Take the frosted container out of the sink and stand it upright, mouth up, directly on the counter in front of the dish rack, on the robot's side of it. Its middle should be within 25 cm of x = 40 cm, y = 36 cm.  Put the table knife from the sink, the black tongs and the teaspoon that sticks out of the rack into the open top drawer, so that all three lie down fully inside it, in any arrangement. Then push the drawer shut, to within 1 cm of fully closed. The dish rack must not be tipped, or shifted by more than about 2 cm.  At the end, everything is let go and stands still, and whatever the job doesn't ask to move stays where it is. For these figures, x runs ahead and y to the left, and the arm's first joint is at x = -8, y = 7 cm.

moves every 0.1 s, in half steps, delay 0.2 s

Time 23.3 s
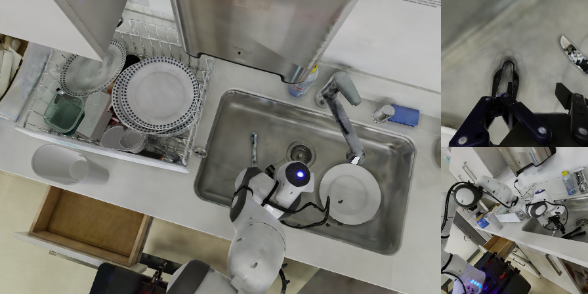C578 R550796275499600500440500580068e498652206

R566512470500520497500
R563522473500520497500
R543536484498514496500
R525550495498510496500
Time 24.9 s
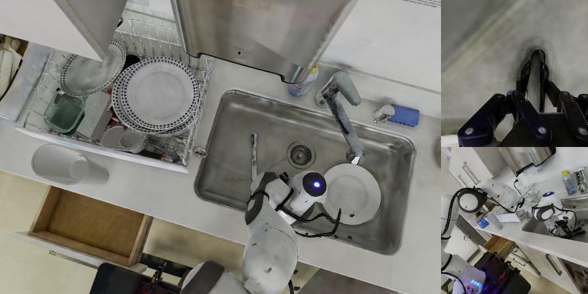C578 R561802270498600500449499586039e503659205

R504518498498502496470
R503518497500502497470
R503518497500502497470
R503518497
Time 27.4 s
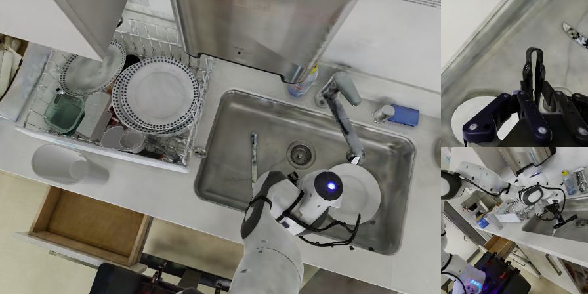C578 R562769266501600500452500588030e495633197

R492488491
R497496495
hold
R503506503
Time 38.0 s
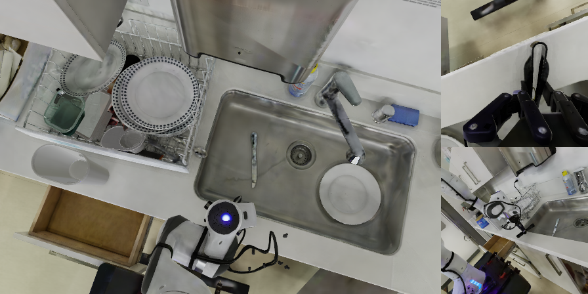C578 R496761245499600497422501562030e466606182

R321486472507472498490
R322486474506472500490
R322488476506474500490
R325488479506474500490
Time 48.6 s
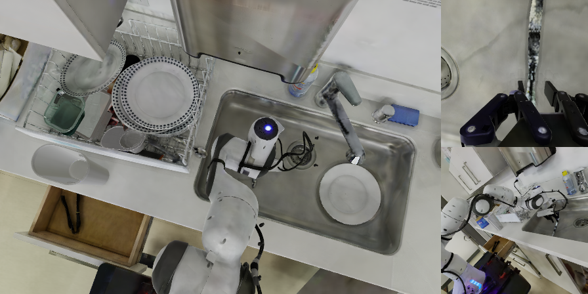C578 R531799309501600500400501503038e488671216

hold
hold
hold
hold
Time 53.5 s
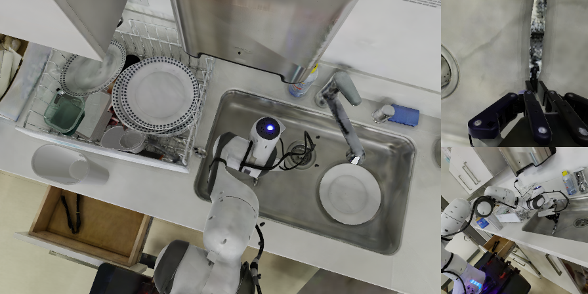C578 R532797311501600501400501503016e488672216

R442330384492492503490
R425358357492488503490
R406392330493482502490
R395416312496478502490
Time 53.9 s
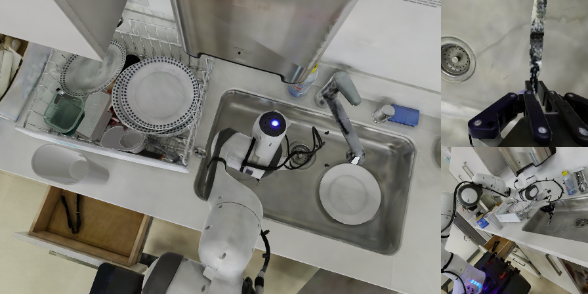C578 R531775307500600502400500501016e487650211

R383430304497474500490
R378436305497474497490
R369438318498472496490
R361440330498472496490
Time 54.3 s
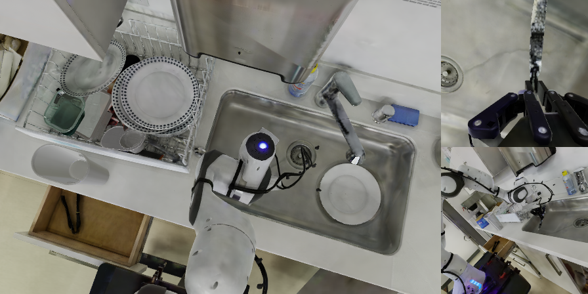C578 R518767288498600500400498490016e483629202

R351446351500472497490
R347452365501472496490
R340458383500472494490
R335464395501472493490
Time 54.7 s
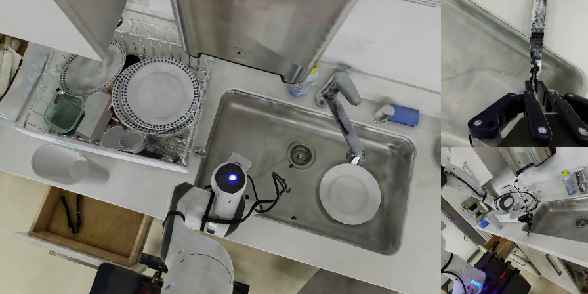C578 R498764269497600500403497477016e476616192

R333466403501474493490
R333468409502478494490
R336470412502478494490
R340470413502480494490
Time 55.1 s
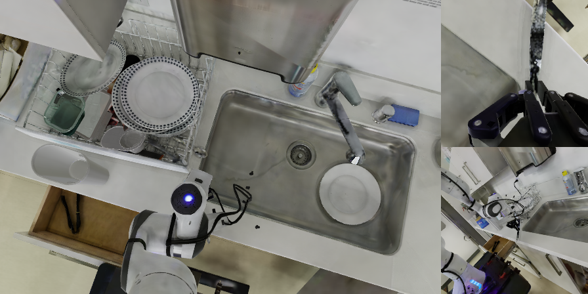C578 R472763257497600499408497461016e466609186

R343472415504480493490
R346474418504480493490
R346476425504480493490
R347478432504480493490
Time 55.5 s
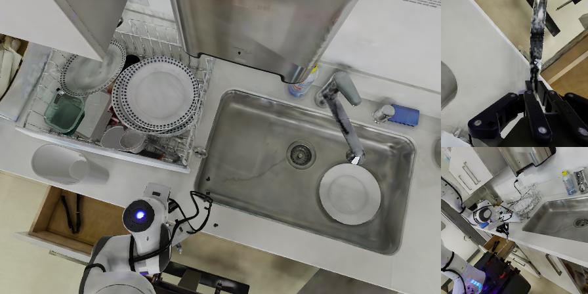C578 R448763249496600499413496450016e458606183

R347480448504480493490
R350484460505480494490
R348488480505480494490
R344496497504480495490
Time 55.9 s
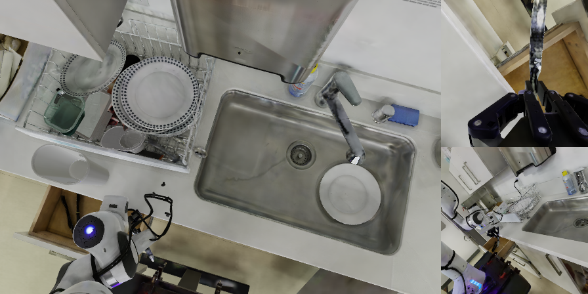C578 R419763240497600499422497438016e448605182

R352514510501482496490
R364530514500484494490
R398564515498488493490
R430592514497492492490
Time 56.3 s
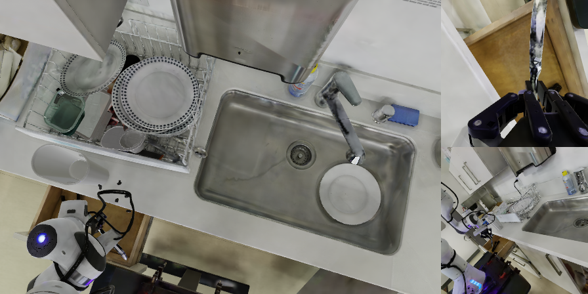C578 R393763239496600501431499428016e440608185

R470626511498498490490
R494646510499502492490e419602578
R502654510502504494490
R503654508504504495490
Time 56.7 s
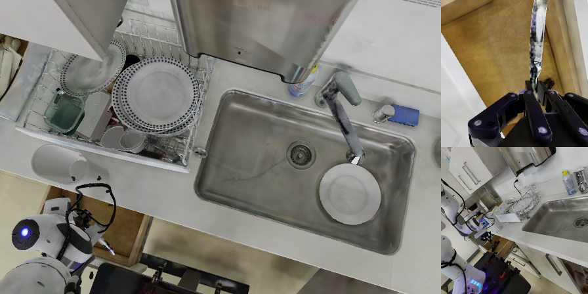C578 R381775240498600499435498424016e432618196

R501632508504504495490
R499610510504502495490
R500574513505502497490
R500546516505502497490
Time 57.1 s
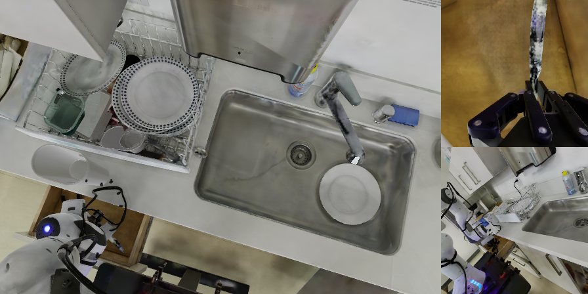C578 R382799240498600498435497424016e422635206

R501522514505504497490
R501506511505504497490
R502494510505504497490
R502490507505502497490
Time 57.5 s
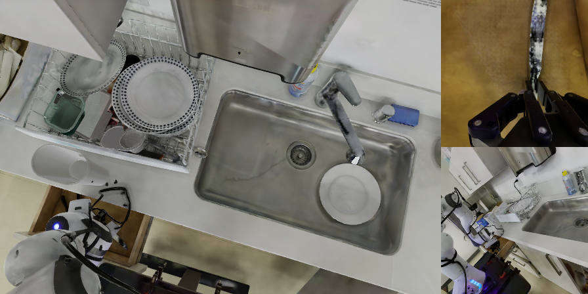C578 R381809240498600498435497424016e418644210

R503488505505502497490
R505488504505504497490
R505488504505504497517
R505488504505504497517
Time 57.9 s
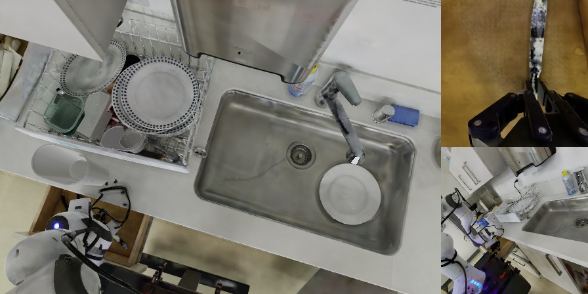C578 R381809241498600498435498424016e417645210

R504488501503502497517
R504488501503502497508
R504488501
R504488501
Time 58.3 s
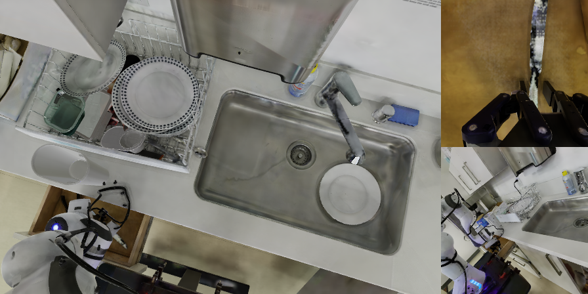C578 R381810241499600500435499424033e416645209

R504490498
R504492495
R505496494
R505498494
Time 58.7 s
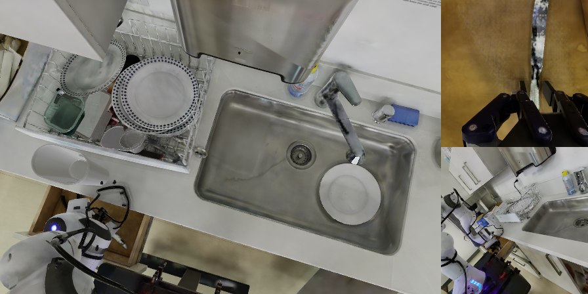C578 R381809242499600501434501425033e415644209

R504498495
R503500497
hold
hold
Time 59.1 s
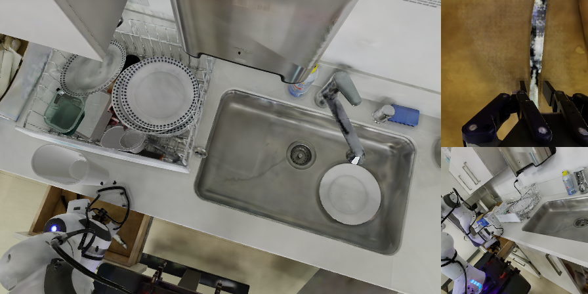C578 R382808241500600501434500425033e415643208

hold
R500474500
R500446500
R501396498
R503354497
R509326492
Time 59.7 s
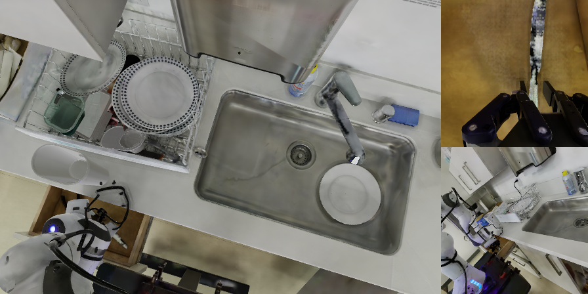C578 R381805242500600502434501425033e417640207

R522312490
R554330483497496503500
R578352477499492504500
R618388470502490507500
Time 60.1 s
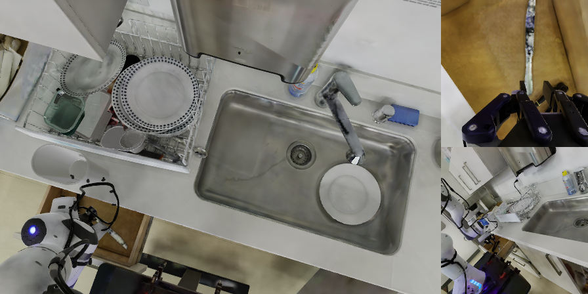C578 R381783243500600502433501426033e426624199

R643416465502488510500
R662438471504486511500
R669448482508486515500
R672454500511486515500
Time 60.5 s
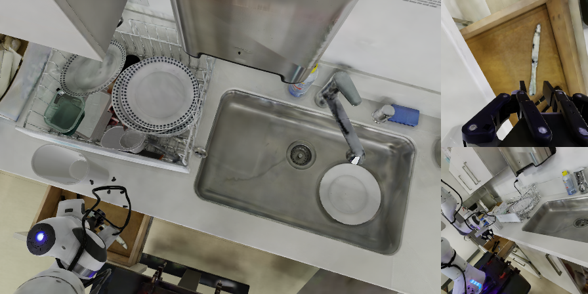C578 R397766240497600502435500424033e441609188

R670456514513486516500
R668456534514484515506
R667456549515484516506
R675456564517484517508e604494447
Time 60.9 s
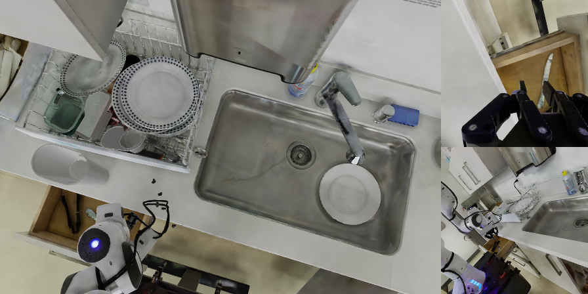C578 R423761238491600503439497421033e456603179

R684454571517482517500e611502448
R689454578517482517506e618512449
R684452587516484519500
R667452597517484523507
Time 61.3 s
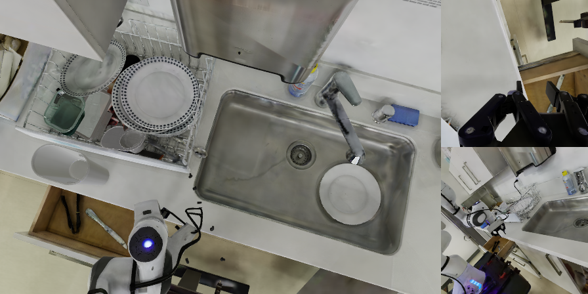C578 R445758241486599506443497418042e466602172

R651452604518484526500
R629456617519484524506
R617460627519484524500
R590470646519484521500
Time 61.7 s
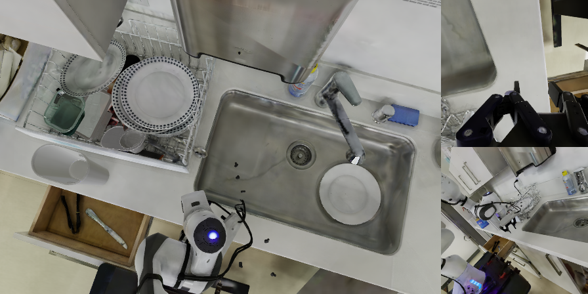C578 R477753248480598508448497415049e482604165

R569478659517484523500
R529490684517484523500
R499502700517486523500
R478518703517486520500
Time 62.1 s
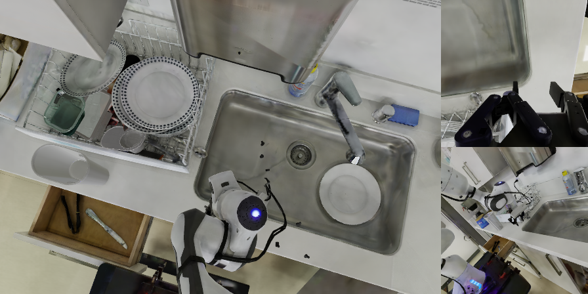C578 R490749263473596511453497412053e494612167

R471532696514488517500
R474552662511494515500
R479564632508498512500
R490562594505502510500
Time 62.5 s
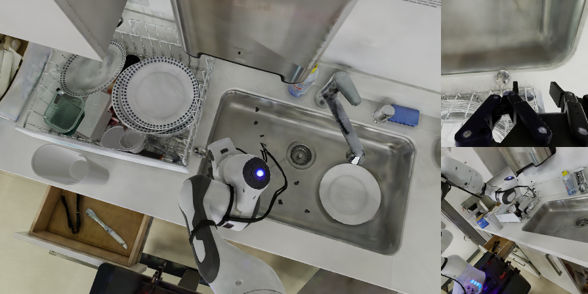C578 R485751287465593514461499408053e502624179

R500554574505504507500
R511532554505506504500
R519514545505506504500
R523502538506506502500
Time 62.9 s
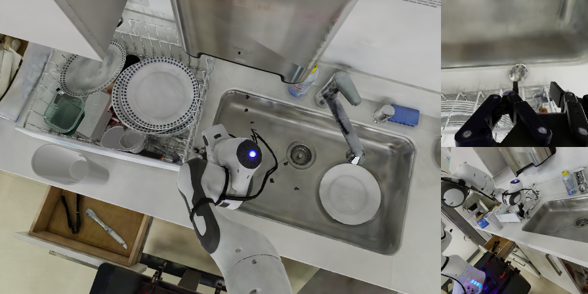C578 R480760297462591513463498407053e504635189

R524498534506504502500
R521498531504504501500
R519498530504504501500
R514500523
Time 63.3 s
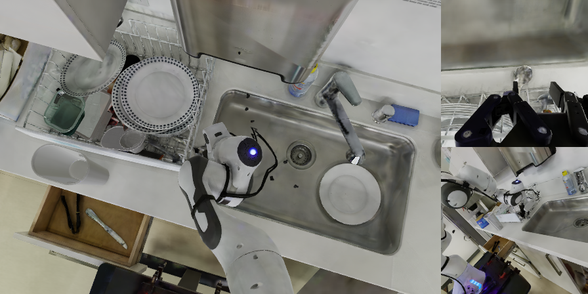C578 R480761299461591514462498407053e505637191

R510502516
R503504508
hold
hold
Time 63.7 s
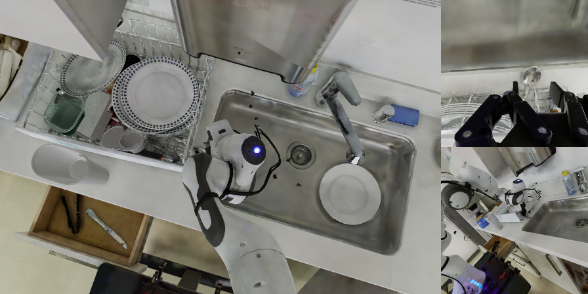C578 R483761302461591516460500408053e506638191

hold
R500496497
R501496496
R501496496
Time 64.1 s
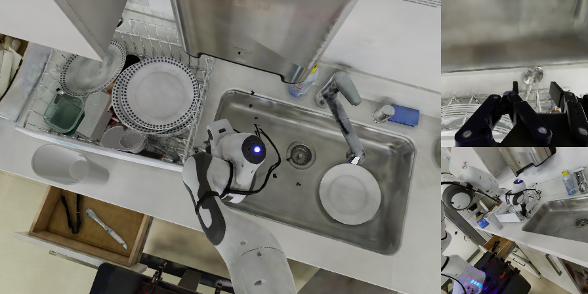C578 R482761303461591516460500408053e506639192

R501496496
R501496496
R501496496
R501496496
R497502497
R494508498500498500500
R484520500500494500495
R477532502500492500495
R473538503500494500495
R474542506502494501500
R480538511
R487534515
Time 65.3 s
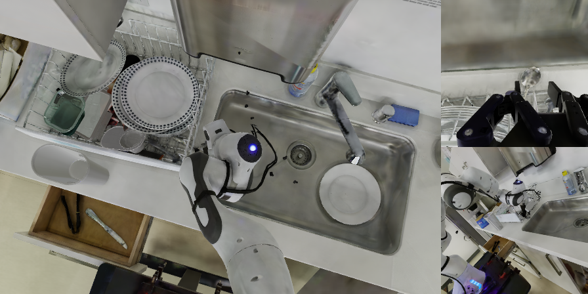C578 R480764302461591514463499407047e505640193

R493528518506500502500
R494522519506500502500
R497518519507502501500
R497516519507502501500
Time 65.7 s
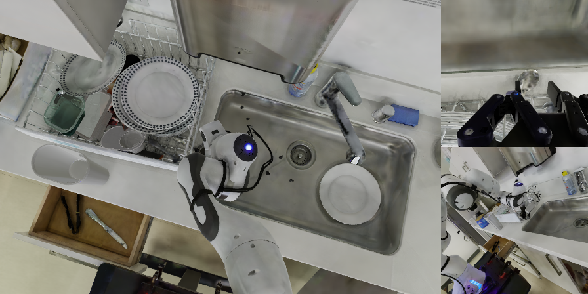C578 R478767301461591512465497407046e505642195

R497514519507502501500
R496512517506500502500
R496512517506500502493
R495512515506500502493
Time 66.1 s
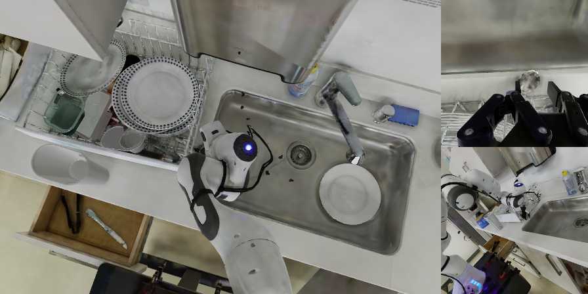C578 R478767301461591512464498407046e505642195

R498510511504500501488
R500506506503500500493
R502502501500500500487
R500498497500500500492
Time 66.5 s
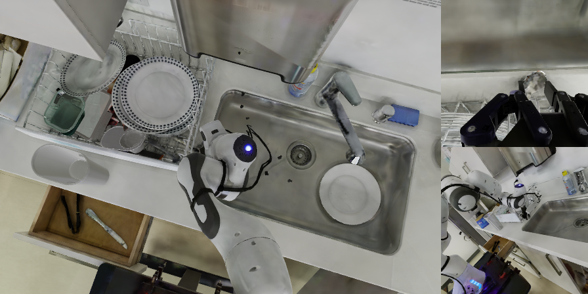C578 R477768303461591515464499407035e505644195

R500498497500500500468
R500498497500500500468
R500498497500500500468
hold
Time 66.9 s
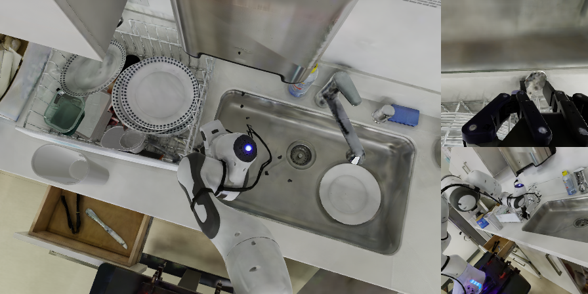C578 R478768303461591515464500407033e505644195

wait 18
R509496492
R518494489
R538490477
R557486467
R580482453
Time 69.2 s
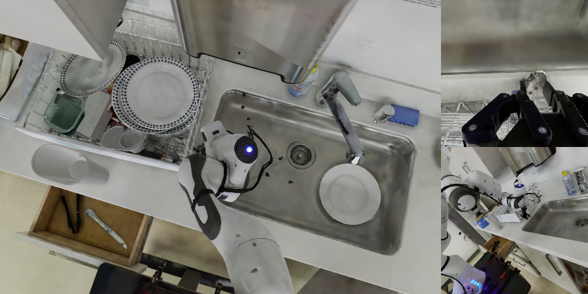C578 R479768302461591515464500407033e506643194

R598480442
R597474428
R589470418
R557454394496500499490
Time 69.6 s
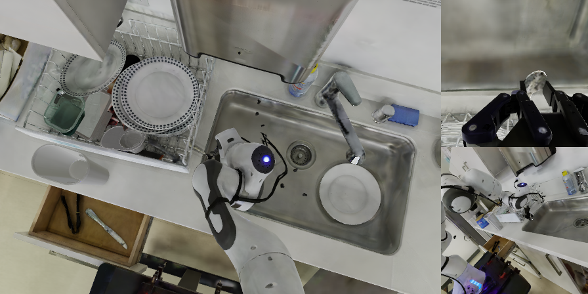C578 R489768298462591516463501407033e509642190

R526442372495502496490
R489432356494504495490
R466428349494506492490
R433440360494508489490
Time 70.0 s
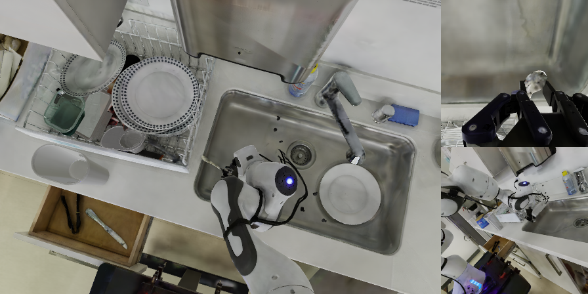C578 R502764281462591516462500407033e513635176

R410452375493508486490e397376448
R382470398492510485490
R363482417493510483490
R350490435493512483490
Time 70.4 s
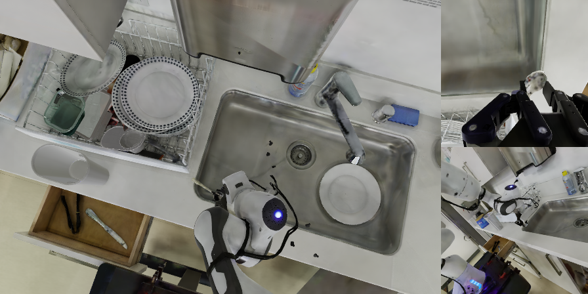C578 R492757262464592515460499408033e506620165

R344494445493514483490
R343498455493514483490
R343498465494514482490
R341500474497514482490
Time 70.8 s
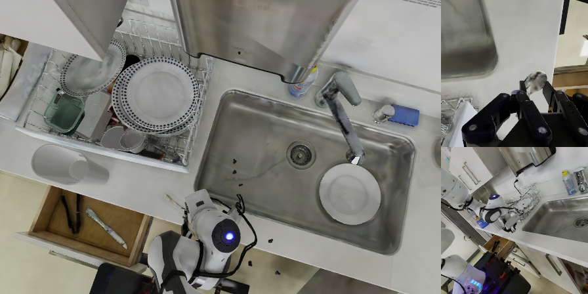C578 R467758249468594513457498410033e494611166

R340500478497516482490
R338502482497516482490
R337502487499514483490
R336504494500514484490
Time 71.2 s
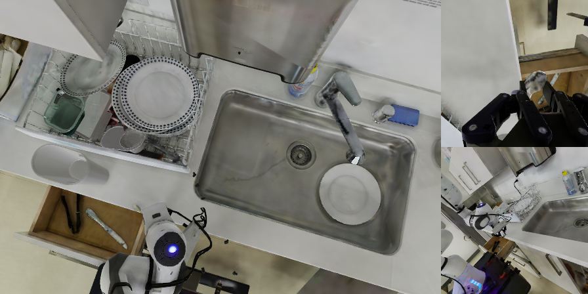C578 R441760241473596510453496412033e478606174

R334506497502514486490
R351528501502514489490e346516547
R361552505502514491490e354538562
R388592514501512496490e374574600
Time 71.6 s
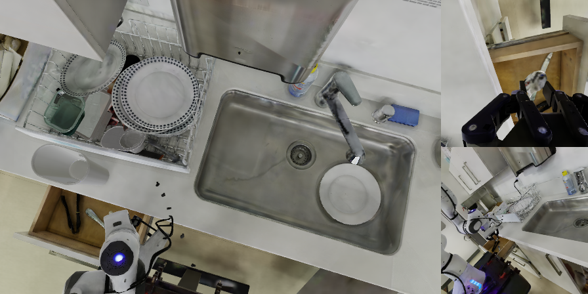C578 R420763235481598509450498413033e458606182

R409630517500510497490e394610633
R436666519497506500490
R463688521
R482680524e457666642
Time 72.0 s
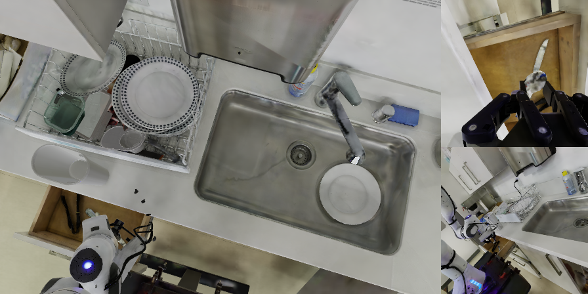C578 R407769234484598512446502416033e443609188

R486666525e462656615
R482628521
R474594518
R469562518
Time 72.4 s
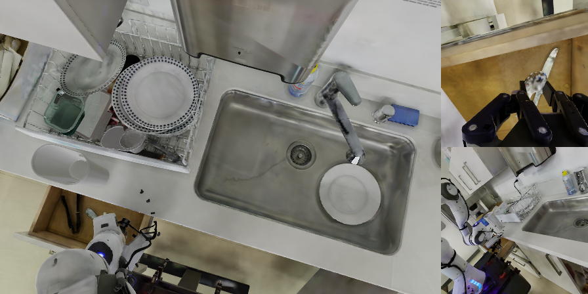C578 R406791234485598510447501415033e438628208

R470544516
R474530515
R477524512
R478520510
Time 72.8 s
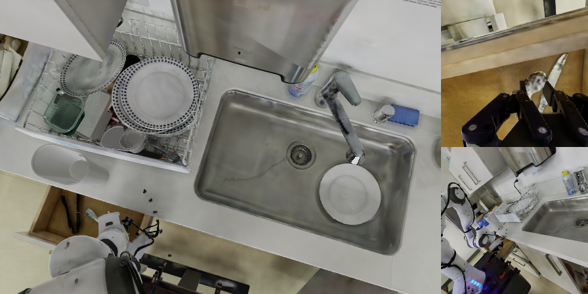C578 R405801235485598510447500415033e437638214

R479518509
R479518509500504500518
R481518507500504500518
R482518506499502502518
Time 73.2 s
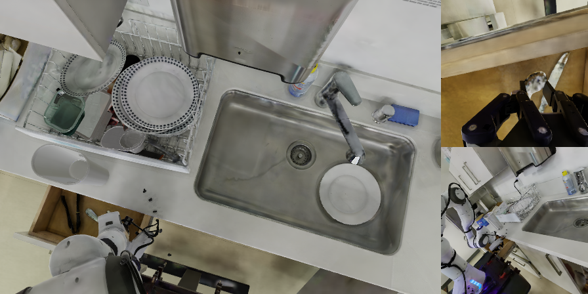C578 R405801236484598510446500416033e436639214

R486514504499502502510
R495510503
R503504503
R504500501
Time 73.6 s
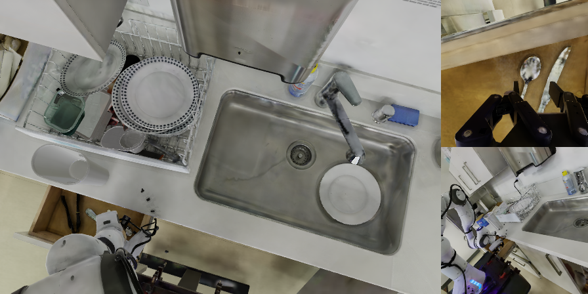C578 R402803236484598511445500416051e434641215

R503496500
R501496498
R500496497
R500496497
R500496497
R500496497
R500496497
R500496497
R500496497
R500496497
R500496497
R500496497
R500496497
R501496498
R500496500
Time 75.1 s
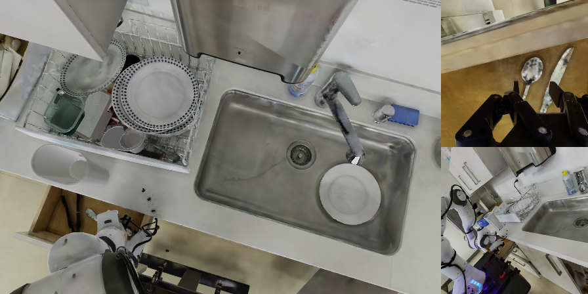C578 R402804237484598510445500416051e434642215

hold
hold
hold
hold
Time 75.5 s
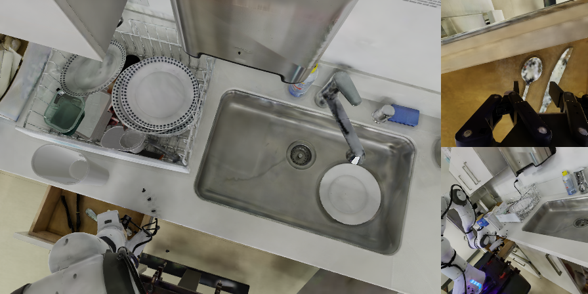C578 R402804237484598511445500417051e435642215

hold
R501472498
R500446500
R500394497
R500352497
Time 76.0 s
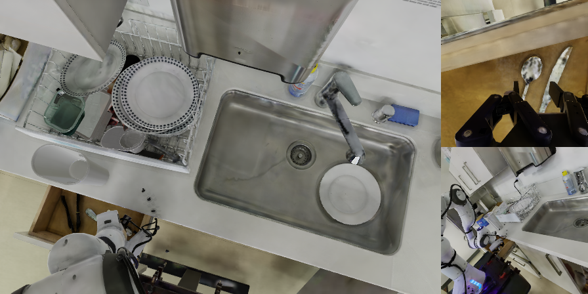C578 R402803237484598511445500416051e435639214

R488334487500512497500
R477330478498522496500
R446356459498538496485
R415380445498552496485
